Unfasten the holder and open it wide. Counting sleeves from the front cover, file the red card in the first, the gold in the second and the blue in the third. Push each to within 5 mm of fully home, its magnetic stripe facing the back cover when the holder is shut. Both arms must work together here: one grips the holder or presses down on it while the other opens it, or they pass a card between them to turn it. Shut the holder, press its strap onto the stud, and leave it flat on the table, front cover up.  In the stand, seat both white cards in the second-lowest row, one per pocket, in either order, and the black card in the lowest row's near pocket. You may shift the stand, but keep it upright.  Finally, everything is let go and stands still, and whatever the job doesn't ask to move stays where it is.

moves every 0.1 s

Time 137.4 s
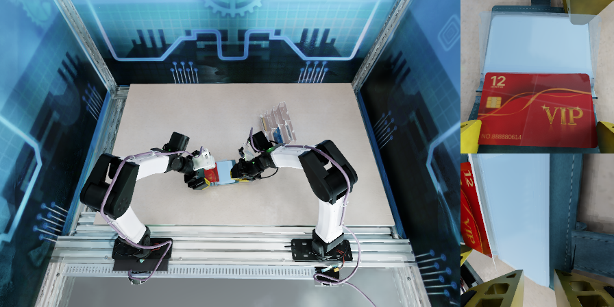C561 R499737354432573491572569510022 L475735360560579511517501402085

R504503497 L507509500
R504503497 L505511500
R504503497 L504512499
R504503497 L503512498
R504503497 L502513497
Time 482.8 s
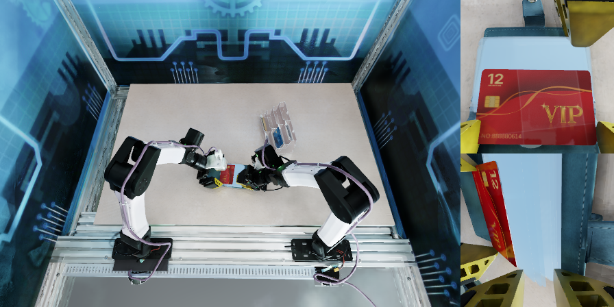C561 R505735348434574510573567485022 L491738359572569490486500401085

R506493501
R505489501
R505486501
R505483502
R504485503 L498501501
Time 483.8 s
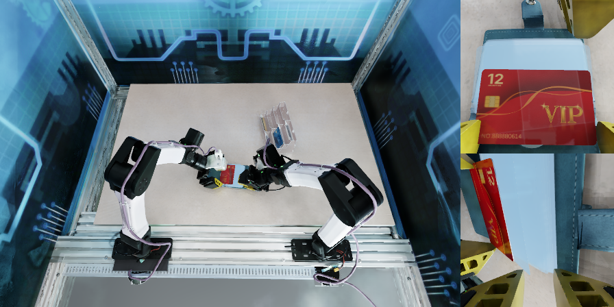C561 R507733347435575510574566484022 L491737359573568489486500401085

R498487506504500502500 L498501501
R498490505503500502500
R498494504
R499498502
hold
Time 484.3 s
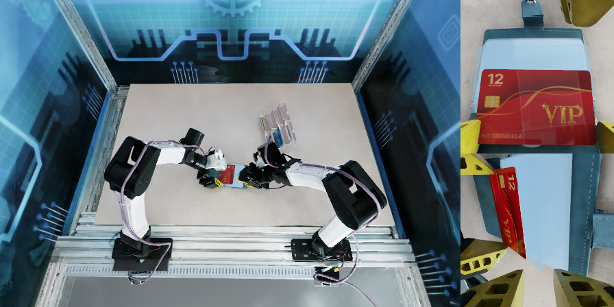C561 R506730349434574512573567486022 L491737359572568489486500401085

hold
hold
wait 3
R496501501
R493501502
R490501502
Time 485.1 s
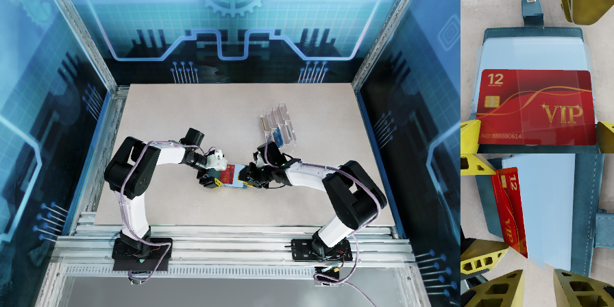C561 R506730349433573512572568487022 L491738359572569490486500401085

R491502503
R492506501
R492510500
R492513499
R492513500
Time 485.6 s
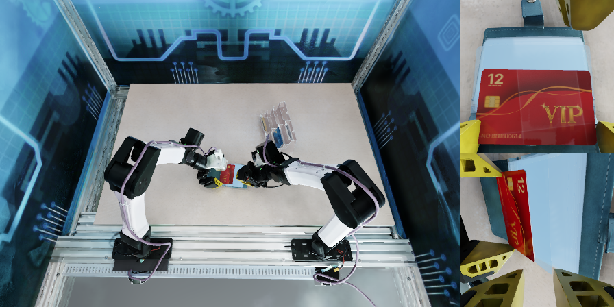C561 R505730350433573512572568486022 L491738359572569490486500401085

R493510501
R494508501
R495508501
R495508501
R495508500
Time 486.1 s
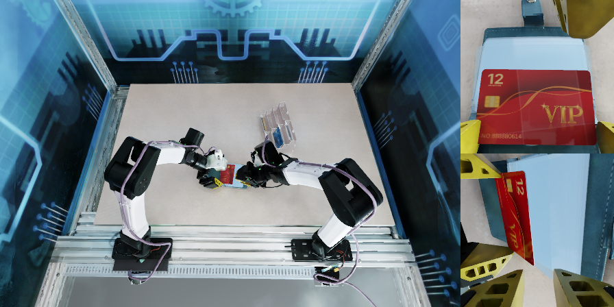C561 R504731350433573512572568486022 L491738359572569490486500401085

R496507500
R498503501
hold
hold
hold
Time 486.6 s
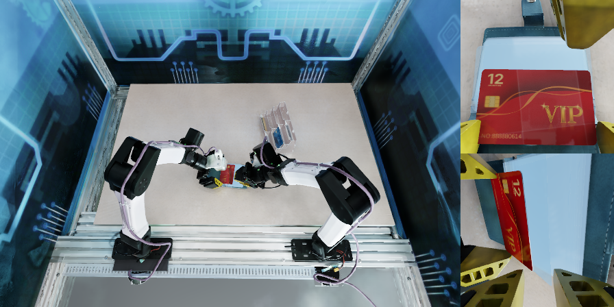C561 R503732350433573513572568486022 L491738359572569490486500401085

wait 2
R500502499
R499503499
R498503500
R497503500
R497502500
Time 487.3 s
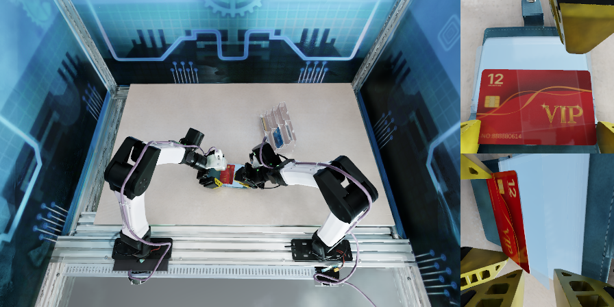C561 R503733350434574512572568486022 L491738359572569490486500401085

R496501500
R497502500
R498504500
R499504500
R500503499
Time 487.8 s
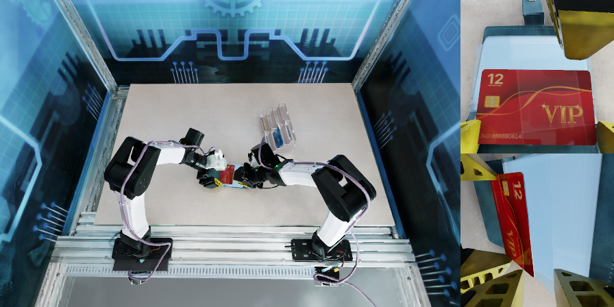C561 R501734351433573513572568486022 L490738359572569490486500401085

R501503498
R501503498
R501503498
R501503498
R501503498
R501503498
R501503498
R501503498
R501503498 L503499499
R501503498 L504499499
R502502498 L506499499
R502502498 L506499500
R502502498 L508498500
R502502498 L509498500
R502502498 L509498500
R502502498 L509498501
R502502498 L508498501
R502502498 L508498501
R502502498 L508498501
R502502498 L508498501
R501502498 L508498501
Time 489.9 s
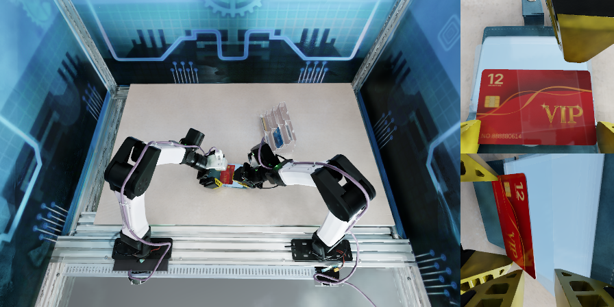C561 R501734351433573513572568487022 L491738359571569490486500401085

R502502498 L508498501
R501502498 L507498501
R501502498 L507498501
R501502498 L503498502500500499514
R501502498 L500499502500500499509
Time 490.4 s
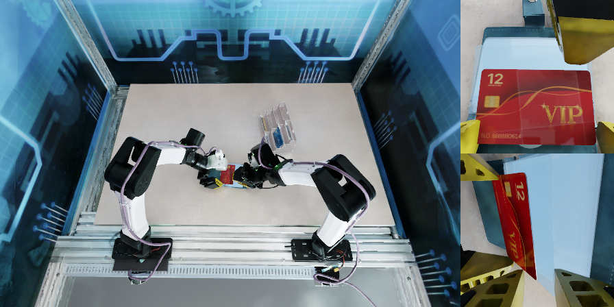C561 R501734351433573513572568487022 L491738359571569490487499401089

R501502498 L500499502500500499506
R501502498 L498499504
R501502498 L494495505
R501502498 L491492505
R501502498 L488488505
R501502498 L487484506
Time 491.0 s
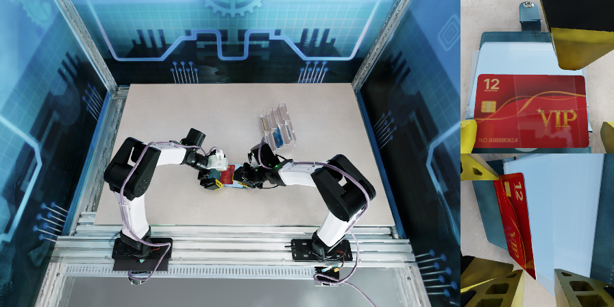C561 R501734351433573513572568487022 L491736358572569489487499401092

R501502498 L488486506
R501502498 L490491506
R501502498 L492496504
R501502498 L492497504
R501502498 L492497505
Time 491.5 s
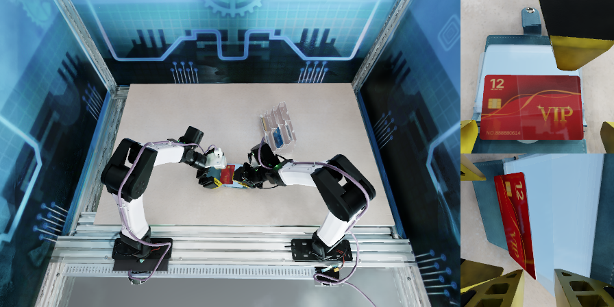C561 R501734351433573513572568487022 L490734359572569489487498401092

R501502498 L492497505
R501502498 L494497505
R501502498 L497497504
R501502498 L499498502
R501502498
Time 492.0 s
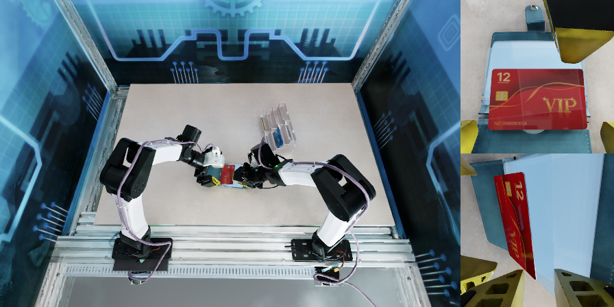C561 R501734351433573513572568487022 L489734360572569490486500401092

R501502498
R501502498
R501502498
R501502498 L500499500494494501460
R501502498 L500498500489488502460
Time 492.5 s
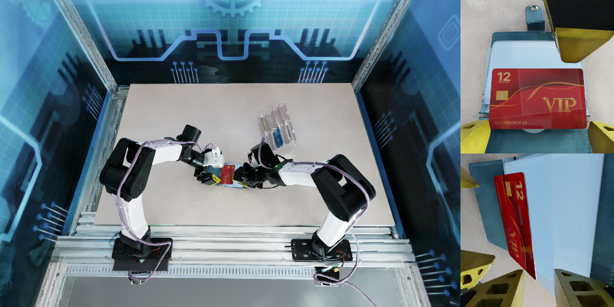C561 R501734351433573513572568487022 L489733360572568490487499401063

R501502498 L499497500483483503460
R501502498 L499498500480479504469
R501502498 L498500500478478505478
R501502498 L498501501477477505493
R501502498 L498502502477477506500
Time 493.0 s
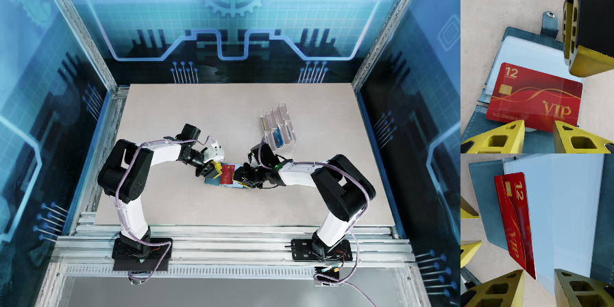C561 R501734351433573513572568487022 L488732360572568490508477403023

R501502498 L498502503477476506500
R501502498 L498503504477476507500
R501502498 L498505504477476507500
R501502498 L498507505478476508500
R501502498 L498509504478476508500
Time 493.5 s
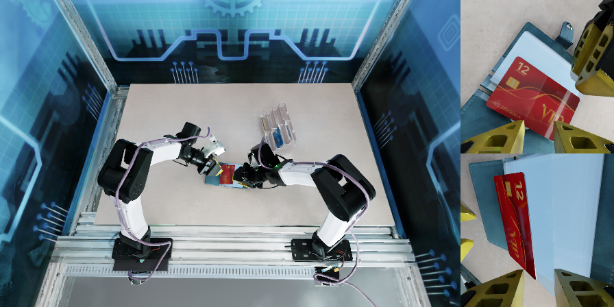C561 R501734351433573513572568487022 L488731361572569490532455417023

R501502498 L498510504478476508500
R501502498 L498511503477476508500
R501502498 L499512504477476508500
R501502498 L499513503477476508500
R501502498 L499515503477476509500
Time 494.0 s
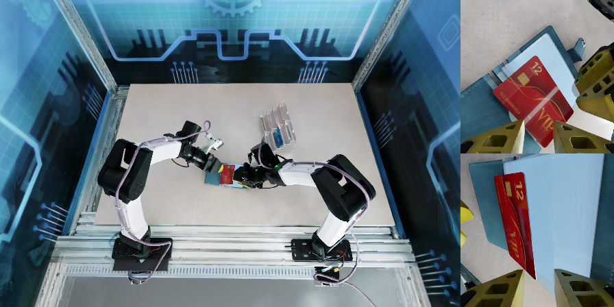C561 R501734351433573513572568487022 L488730362571570491553439441023

R501502498 L498517502476476509500
R501502498 L498517503476476509500
R501502498 L498519502476476509500
R501502498 L498521501475477509500
R501502498 L498523500475477510500
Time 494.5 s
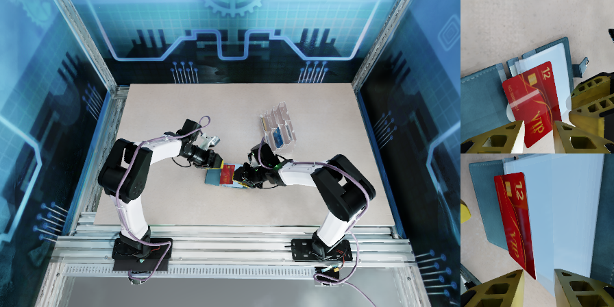C561 R501734351433573513572568487022 L488730363570571491566430472023

R501502498 L498522500480482509500
R501502498 L498521499486488508500
R501502498 L498520498491493507500
R501502498 L499520498494495506500
R501502498 L499520499495497506500
